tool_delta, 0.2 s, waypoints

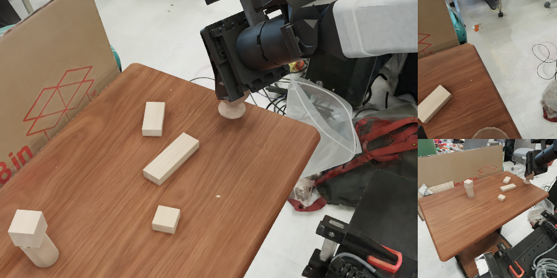R 36 506 582, -45 66 60, 80 1 60, 44. Camera 572, 0 72 69, 100 0 0

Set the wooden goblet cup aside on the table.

R488500507501499498493
